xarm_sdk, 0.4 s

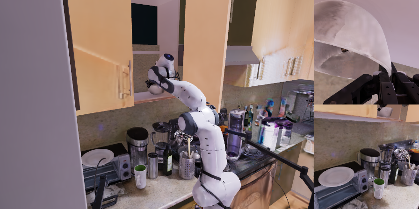R 756 -116 676, 75 -5 -66, -11 97 -20, 8. Camera -437 655 926, 79 -56 -27, -58 -82 0
arm.set_servo_cartesian([756.2, -116.4, 676.3, -163.1, 46.7, -161.4])
arm.set_gripper_position(81)

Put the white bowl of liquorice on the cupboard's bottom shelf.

arm.set_servo_cartesian([758.9, -122.4, 671.0, -163.8, 46.5, -162.0])
arm.set_gripper_position(0)
